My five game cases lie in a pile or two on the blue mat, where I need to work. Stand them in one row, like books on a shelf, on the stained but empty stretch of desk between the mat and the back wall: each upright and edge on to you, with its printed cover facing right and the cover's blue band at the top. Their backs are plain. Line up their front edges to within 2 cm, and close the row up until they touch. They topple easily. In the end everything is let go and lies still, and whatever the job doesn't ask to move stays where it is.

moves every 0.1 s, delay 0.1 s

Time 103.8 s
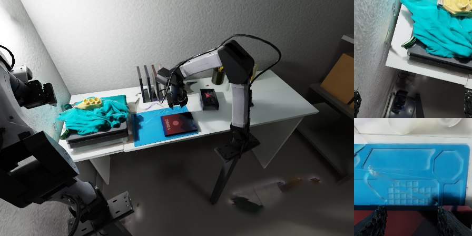C545 R497657422499597524597495523047 L389591349477588542588501548094

R487515507499498505500
R488517506499498505500
R490519505498498504500
R493522503497498502500
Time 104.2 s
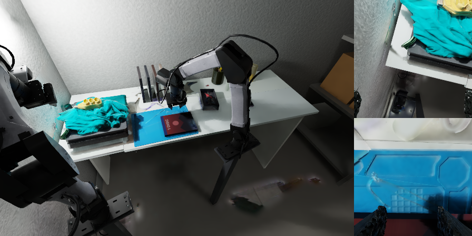C545 R495658424497597525597497524047 L389591349477588542588501548094

R496523502497499501500
R497521501497499501500
R497518501497499502500
R498517500497499501500
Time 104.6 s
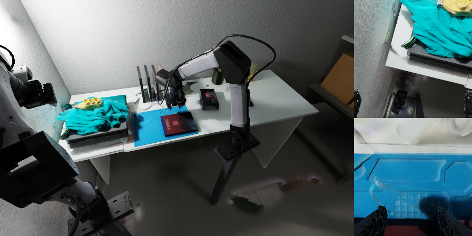C545 R494659424496597525597498524047 L389591349477588542588501548094

R498517500497499501500
R499517500497499501500
R499515500497499501500
R499509501
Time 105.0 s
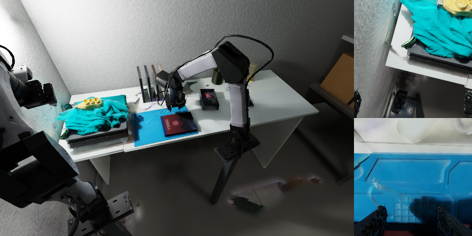C545 R494662424496597523597498524047 L389591349477588542588501548094

R497502501
hold
hold
hold
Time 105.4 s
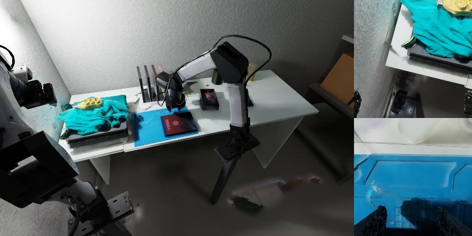C545 R494664424494597522597500525047 L389591349477588542588501548094

hold
R505502487494500498500
R508504475489500497500
R511505462483500495500
R516505452479500493500
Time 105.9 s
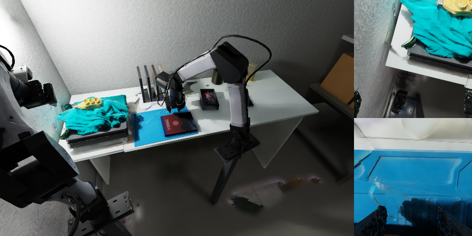C545 R493664422493598518597502525047 L389591349477588542588501548094

R518503448477501492500
R518501446477501491500
R516500455481501492500
R514499465485501493500
